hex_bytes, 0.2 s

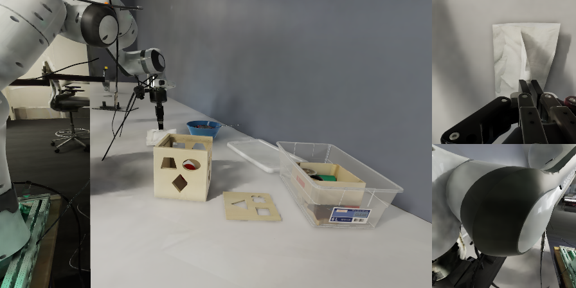R -236 276 1074, 14 94 -31, -22 34 92, 8. Camera 345, 2 30 95, 100 -6 0

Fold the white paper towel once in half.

8058218058037FE7F8FE8
